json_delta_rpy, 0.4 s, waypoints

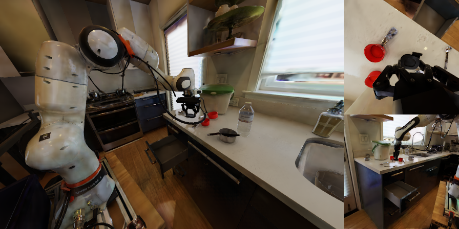R 664 -92 46, 9 -2 -100, -21 98 -3, 64. Camera 73 -478 380, 64 65 -41, 68 -73 -9

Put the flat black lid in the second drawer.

{"arm": {"position": {"x": -132.2, "y": 80.3, "z": 1.0}, "rotation": {"roll": -6.5, "pitch": 4.6, "yaw": -28.7}, "grip": 0.27}}
